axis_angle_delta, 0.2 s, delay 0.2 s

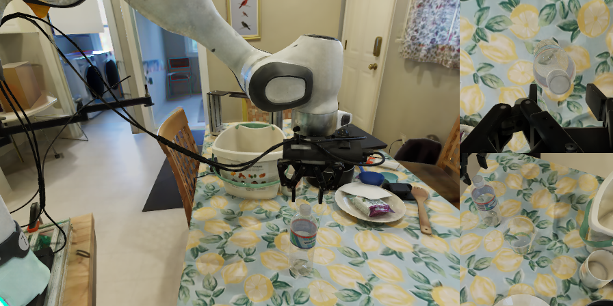R 636 -119 228, 0 0 -100, -83 56 0, 52. Camera 286 -528 600, 34 84 -43, 91 -40 -6

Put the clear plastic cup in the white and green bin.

position: 4.7 4.6 1.4; rotation: -0.83 -0.52 0.18 0.2; gripper: 5.2
